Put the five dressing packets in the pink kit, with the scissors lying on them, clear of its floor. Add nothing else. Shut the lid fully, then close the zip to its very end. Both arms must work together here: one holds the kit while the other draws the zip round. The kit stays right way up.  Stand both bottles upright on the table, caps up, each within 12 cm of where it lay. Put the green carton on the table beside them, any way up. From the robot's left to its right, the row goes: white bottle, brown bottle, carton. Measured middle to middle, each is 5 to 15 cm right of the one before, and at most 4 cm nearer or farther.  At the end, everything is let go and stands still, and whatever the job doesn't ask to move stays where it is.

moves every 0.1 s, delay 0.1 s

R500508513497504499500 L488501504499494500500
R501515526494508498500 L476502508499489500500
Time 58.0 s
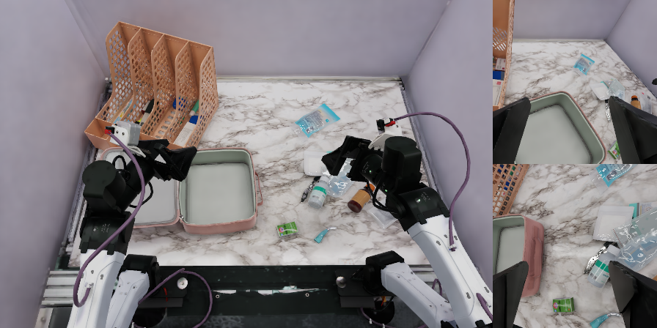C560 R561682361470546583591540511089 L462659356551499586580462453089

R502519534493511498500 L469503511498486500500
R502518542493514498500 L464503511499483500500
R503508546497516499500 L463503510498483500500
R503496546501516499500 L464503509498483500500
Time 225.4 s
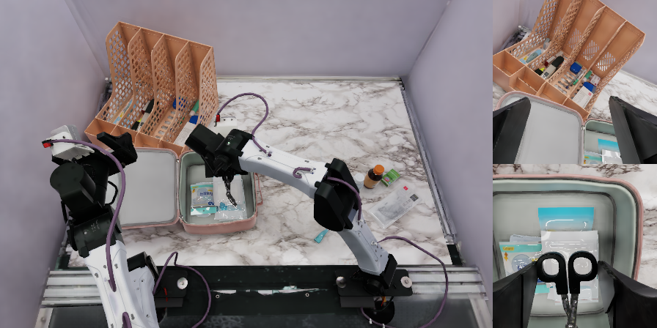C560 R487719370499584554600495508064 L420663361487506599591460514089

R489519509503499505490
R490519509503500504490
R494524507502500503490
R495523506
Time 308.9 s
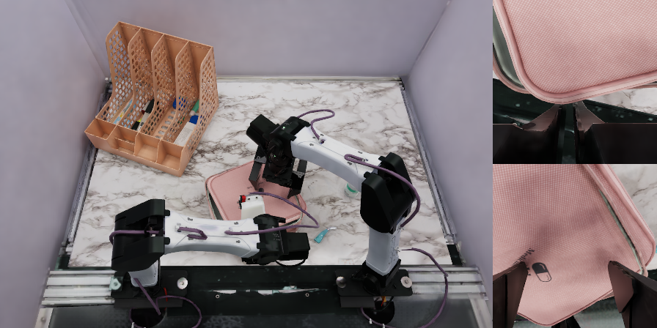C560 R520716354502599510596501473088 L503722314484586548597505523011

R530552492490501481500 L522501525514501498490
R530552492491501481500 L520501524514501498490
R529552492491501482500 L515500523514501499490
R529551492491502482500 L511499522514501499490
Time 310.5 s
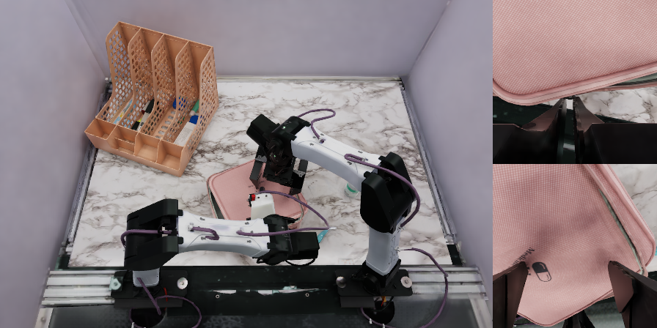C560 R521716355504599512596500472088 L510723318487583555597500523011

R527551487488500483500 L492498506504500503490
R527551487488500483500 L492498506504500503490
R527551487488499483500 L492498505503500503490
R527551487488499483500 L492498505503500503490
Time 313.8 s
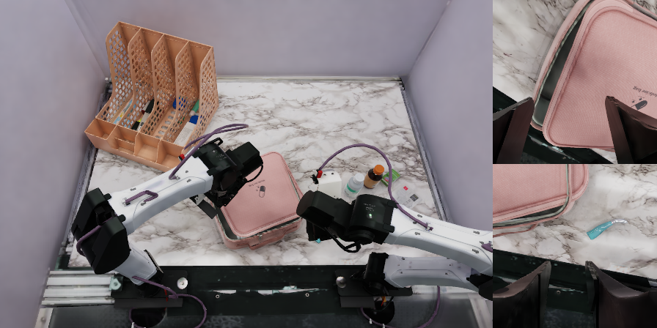C560 R544705324487584553598503519036 L484708342481594528564490576083

R462514486511497501500 L528508484475492483505
R456515486510497501500 L529508485476492483500
R464512495507501502500 L530507480478494485500
R461509497507502504500 L536506481478493484500
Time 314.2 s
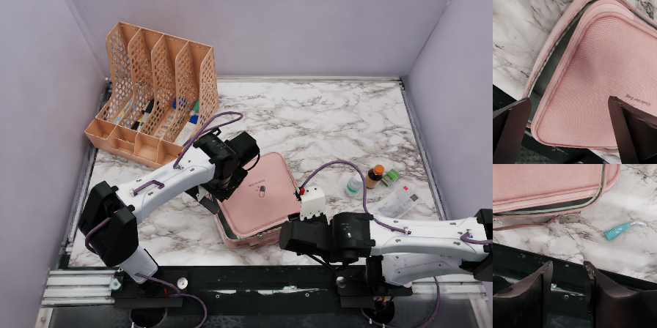C560 R534710317486580559596496527033 L486710346485597520558492581088

R455505496507501507500 L539506484478491483500
R449503494507500507500 L541507486477489483500
R445505492506499507500 L535510482478491485500
R445506493506499506500 L529511478480494486500
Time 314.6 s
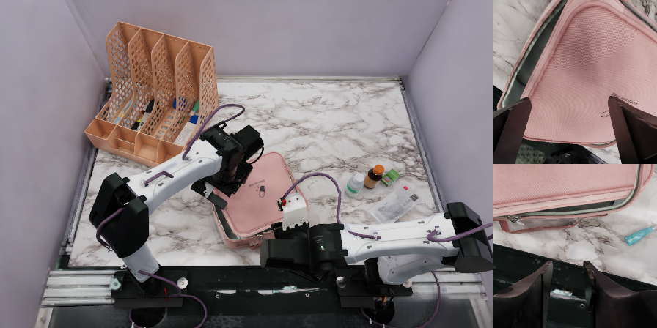C560 R524713315485577562596495529033 L491711349489598514552494585088

R448505492506499506500 L524510474482496487500
R462503495504499506500 L521511474483497488500
R476500499503500506500 L519514473483497489500
R487498503502501505500 L517516471482498490500
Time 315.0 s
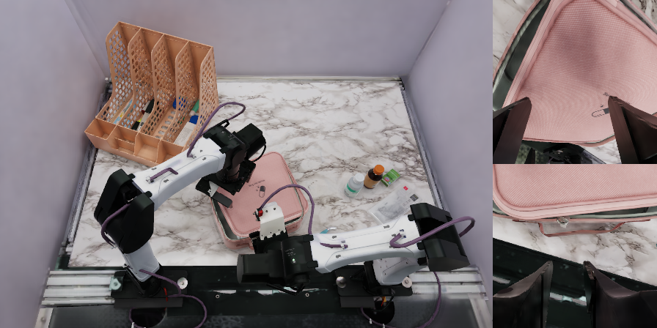C560 R513715312482574565595496531033 L494712350492599515551492586088

R490498503502501504500 L515518470481498491500
R491498503501502503500 L513521469481498492500
R491499503501501503500 L511525468480498494500
R492499502501501503500 L506530466479498497500
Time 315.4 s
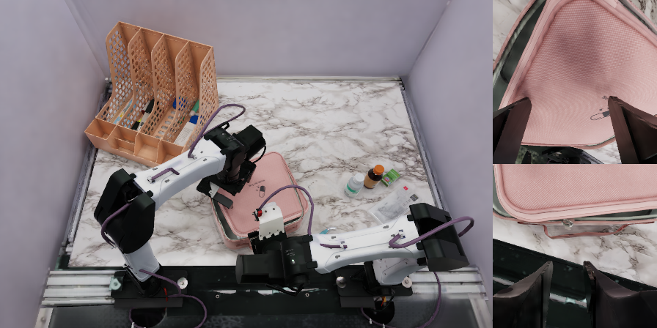C560 R512714312481573565595498531033 L493715350491599514551492586088

R494501501 L502532465478497499500
R497501500 L498533464478497501500
L495537462477497503500
L492540461476497505500
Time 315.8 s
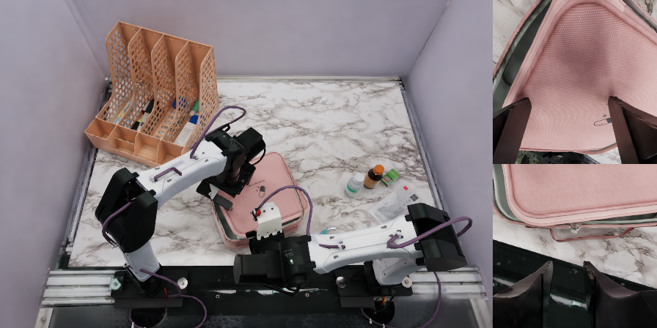C560 R511715312480572566595499531033 L493716349491599514551493586088

L492540461476497505500
L490542460476497506500
L488544459475497507500
L486546458475497508500
L484548457475497509500
L483550456474497511500
L482550457474497511500
L482549457474497511500
L483546458475497510500
L483546458476497510500
L483546458476497510500
L483546458476497510500
L483546458476497510500
L483546458476497510500
L483546458475497510500
R502505507500498500500 L483546458475497510500
R503509512500497500500 L483546458475497510500
R504512514500496500500 L484546458476497510500
R504514514500496499500 L483546458476497510500
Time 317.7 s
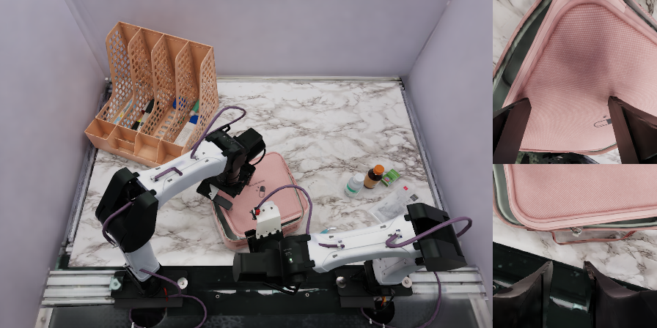C560 R511716315480572567595499530033 L493716349491599514551493586088

R501511509499496500500 L484546458476497510500
R498510506498496500500 L483546458476497510500
R499511505498496500500 L483546458476497510500
R500512505498497499500 L483546458476497510500
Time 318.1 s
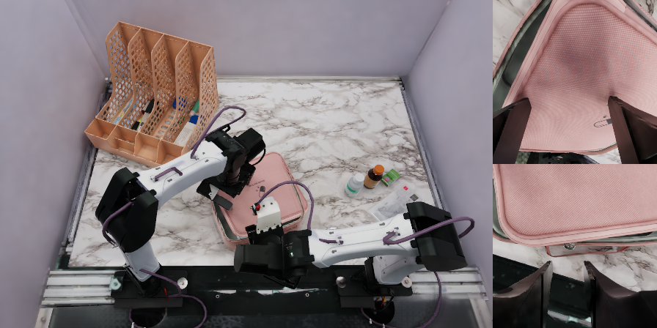C560 R510717318478571568595499531033 L493716349491599514551493586088

R500514504497497499500 L483546458476497510500
R500513502497497499500 L483546458475497510500
R501514501497497498500 L483546458475497510500
R502515500497497497500 L483546458475497510500
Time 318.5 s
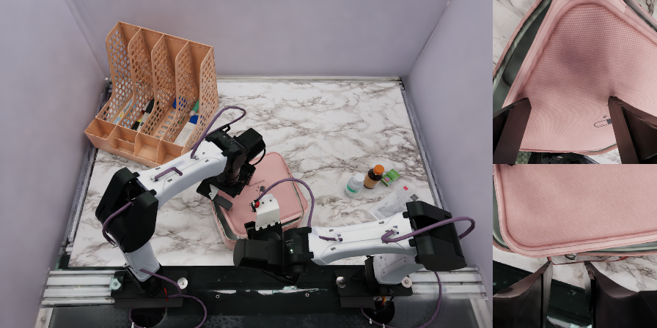C560 R509717320477570568595501531033 L493716349491599514551493586088

R503515499496497497500 L484546458476497510500
R504515498496497497500 L484546458476497509500
R505514497496497497491 L484546458476497510500
R505513497497497497491 L483546458476497510500
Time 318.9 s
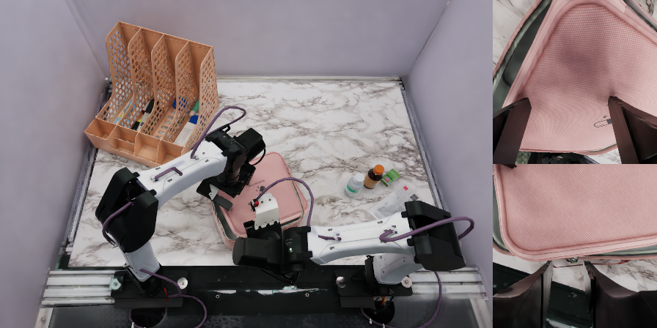C560 R509718321477570568595501531031 L493716349491599514551493586088

R505513497497497497482 L483546458475497510500
R504511497497497497484 L483546458476497510500
R501506498498498499486 L483546458476497510500
R499502499499499500491 L483546458476497510500
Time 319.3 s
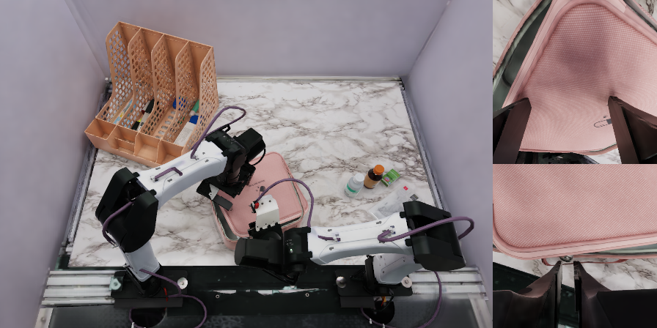C560 R510721320478572566594499533011 L493716349491599514551493586088

R499502499499499500491 L483546458476497510500
R499502499499499500495 L483546458475497510500
R499502499499499500495 L483546458475497510500
R499501499499500500495 L483546458476497510500
R499502499 L484545458476497509500
R499502499 L484545458476497510500
R499501499 L483546458475497510500
R499502499 L483547458475497510500
R499502499 L484546458476497510500
R499502499 L484545458476497509500
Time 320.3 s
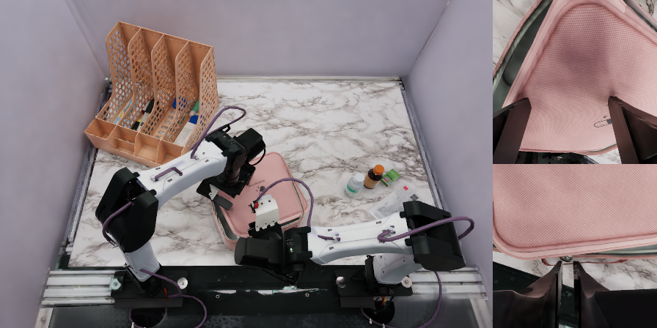C560 R510721320478572566594498534011 L493716349491599514551493586088

R499501499 L483545458476497510500
R503497502499500502491 L483546458476497510500
R507493506499501504491 L483547458475497510500
R515492509499501504491 L483546458476497510500
R522492512500502504491 L483546458476497510500
R528492515502503502491 L483546458476497510500
R532493516503505500491 L483546458475497510500
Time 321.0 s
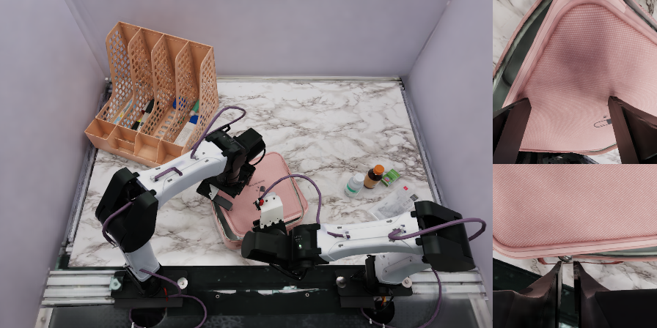C560 R513721321472573562593505536011 L493716349491599514551493586088

R535493518504506499491 L483546458475497510500
R537493519505507497490 L483546458476497510500
R539492520505506497490 L484546458476497510500
R540492521506506496490 L484546458476497510500
